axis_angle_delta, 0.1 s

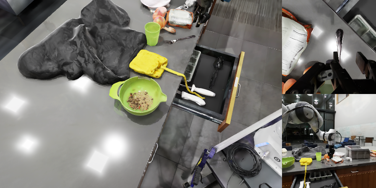R 678 -39 105, 3 8 -100, -99 16 -2, 33. Camera 55 621 763, 46 -23 -86, -46 -89 -1

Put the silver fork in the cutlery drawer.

position: 0.6 0.7 -0.8; rotation: 0.53 0.49 0.69 2.3; gripper: 3.3
